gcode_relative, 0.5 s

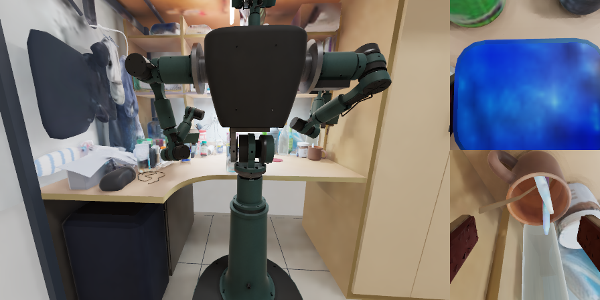R 471 -484 194, 37 -14 -92, 34 94 -1, 61. L 407 384 82, 41 23 -88, 50 -87 1, 64. Camera -646 57 304, 98 6 -20, 6 -100 0

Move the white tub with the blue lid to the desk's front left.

T1 G91 G1 X0.0 Y0.0 Z0.0 A0.0 B0.0 C0.0 S59.9
T2 G91 G1 X0.6 Y0.3 Z-3.6 A0.0 B0.0 C0.0 S51.9
